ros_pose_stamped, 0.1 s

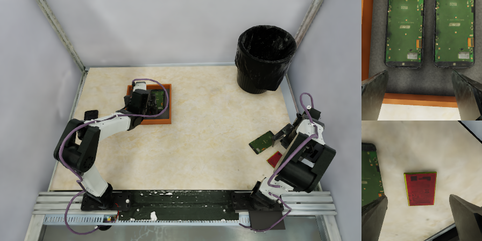R 201 -446 46, 8 -14 -99, -80 -60 2, 85. L 419 177 78, 79 6 -61, 7 -100 -2, 86. Camera -154 -39 966, 49 4 -87, 1 -100 -4
right_pose: {position: {x: 0.2013, y: -0.4464, z: 0.0463}, orientation: {x: 0.891, y: -0.447, z: 0.069, w: 0.044}}
right_gripper: {position: 0.0853}
left_pose: {position: {x: 0.4187, y: 0.1770, z: 0.0777}, orientation: {x: -0.897, y: -0.027, z: -0.441, w: 0.022}}
left_gripper: {position: 0.0856}

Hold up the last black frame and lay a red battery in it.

right_gripper: {position: 0.0860}
left_pose: {position: {x: 0.3933, y: 0.2570, z: 0.0748}, orientation: {x: -0.898, y: -0.027, z: -0.439, w: 0.018}}
left_gripper: {position: 0.0859}
